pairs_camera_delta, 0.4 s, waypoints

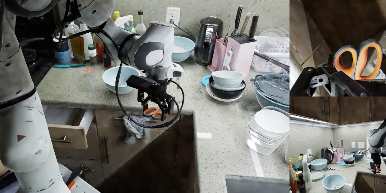R 34 71 985, -6 87 50, -82 -32 47, 72. Camera 766, 0 -80 -60

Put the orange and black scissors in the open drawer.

position x=-166 y=-28 z=+13 rotation rx=-6.7 ry=-21.1 rz=-12.1 grip=-40
